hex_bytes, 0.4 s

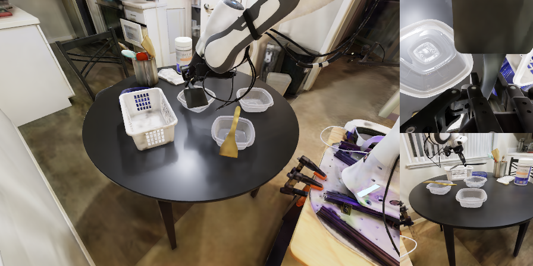R -38 385 713, -39 88 27, -87 -26 -41, 24. Camera 558, 1 69 72, 100 -2 0

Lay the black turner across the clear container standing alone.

7305F788981D7F5825FFF
